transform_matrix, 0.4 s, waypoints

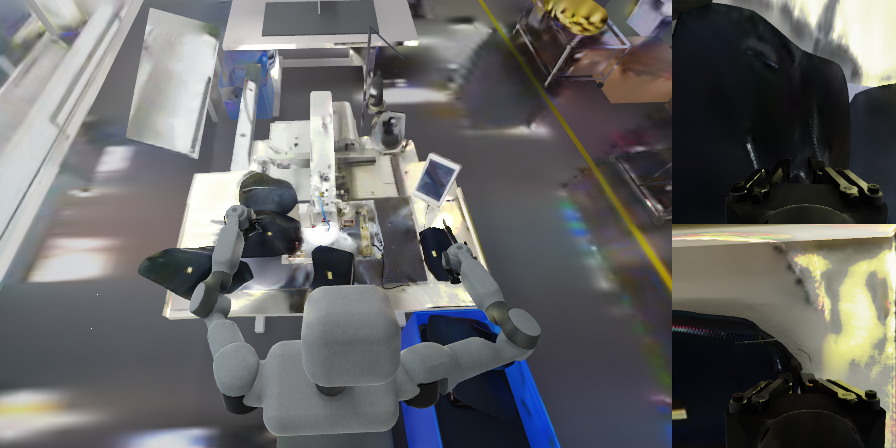R 444 -549 13, 8 -20 -98, -99 -7 -7, 9. L 729 348 89, 41 4 -91, 90 10 41, 21. Camera -88 -12 1439, 51 -2 -86, -4 -100 0
right matrix: 0.059 -0.995 0.082 0.444 -0.976 -0.075 -0.203 -0.549 0.208 -0.068 -0.976 0.013; gripper: 0.009
left matrix: -0.111 0.904 0.412 0.729 0.994 0.102 0.045 0.348 -0.002 0.414 -0.910 0.089; gripper: 0.021

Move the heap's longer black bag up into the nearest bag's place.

right matrix: 0.067 -0.994 0.084 0.439 -0.973 -0.084 -0.216 -0.551 0.222 -0.067 -0.973 0.020; gripper: 0.000
left matrix: -0.111 0.904 0.412 0.727 0.994 0.102 0.045 0.348 -0.001 0.414 -0.910 0.091; gripper: 0.000
